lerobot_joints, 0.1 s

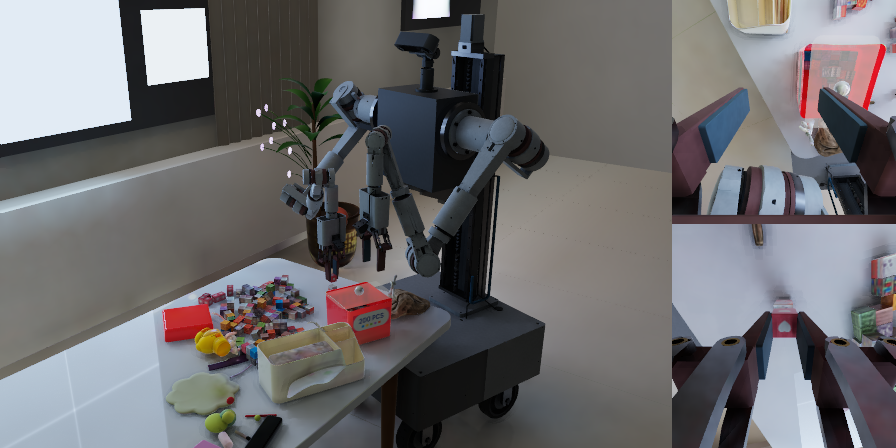R joints 138 -94 -136 -93 39 125 -28, 317 -44 78, 0 1 -100, 100 0 0, 19. L joints -124 -98 118 -125 -25 158 -47, 404 279 255, -1 0 -100, -8 -100 0, 59. Camera 1330 1483 915, -52 -78 -34, -83 56 0
{"right_j1.pos": 138.1, "right_j2.pos": -93.9, "right_j3.pos": -136.4, "right_j4.pos": -93.3, "right_j5.pos": 38.6, "right_j6.pos": 125.4, "right_j7.pos": -27.9, "right_grip.pos": 24, "left_j1.pos": -124.1, "left_j2.pos": -98.4, "left_j3.pos": 118.3, "left_j4.pos": -125.4, "left_j5.pos": -25.3, "left_j6.pos": 157.6, "left_j7.pos": -46.8, "left_grip.pos": 75}

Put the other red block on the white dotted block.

{"right_j1.pos": 137.5, "right_j2.pos": -93.5, "right_j3.pos": -137.1, "right_j4.pos": -92.7, "right_j5.pos": 38.3, "right_j6.pos": 124.3, "right_j7.pos": -28.2, "right_grip.pos": 21, "left_j1.pos": -124.1, "left_j2.pos": -98.4, "left_j3.pos": 118.3, "left_j4.pos": -125.4, "left_j5.pos": -25.3, "left_j6.pos": 157.6, "left_j7.pos": -46.8, "left_grip.pos": 76}
